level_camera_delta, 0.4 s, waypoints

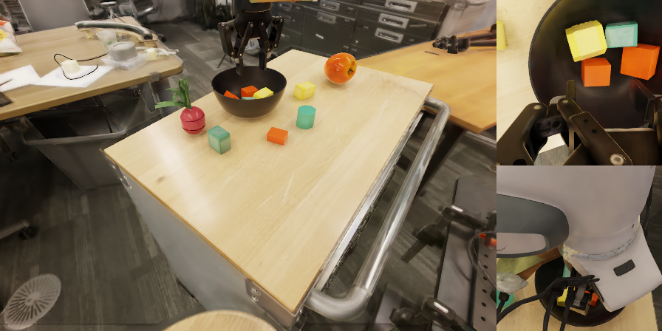R 2 225 544, -3 100 -3, -87 -4 -50, 57. Camera 313, -2 70 71, 100 2 0

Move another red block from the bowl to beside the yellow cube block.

R496504506503499497499
